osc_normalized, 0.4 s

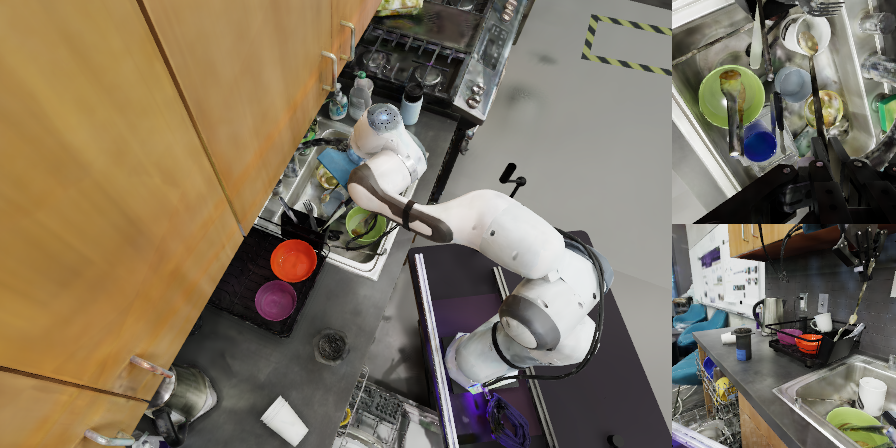R 481 315 456, 28 14 -95, 75 59 31, 8. Camera -182 421 1445, 45 -4 -89, -10 -99 0

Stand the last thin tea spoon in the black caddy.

[-0.171, 0.137, -0.216, -0.023, -0.008, 0.026, 1.00]
